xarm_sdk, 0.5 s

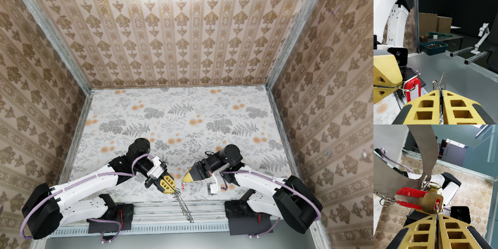R 68 -35 257, -50 86 4, -24 -18 95, 2. L 36 14 250, -64 -76 -6, -77 63 10, 2. Camera -148 -39 973, 53 -1 -85, -3 -100 -1
right.set_servo_cartesian([68.2, -34.6, 256.5, 87.9, 17.6, -150.5])
right.set_gripper_position(15)
left.set_servo_cartesian([35.9, 14.1, 249.7, 122.8, -83.1, -72.5])
left.set_gripper_position(19)

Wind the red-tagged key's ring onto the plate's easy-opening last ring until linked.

right.set_servo_cartesian([59.5, -38.5, 255.5, 88.3, 18.6, -147.6])
right.set_gripper_position(0)
left.set_servo_cartesian([45.4, 9.8, 248.9, 131.0, -83.1, -77.9])
left.set_gripper_position(0)
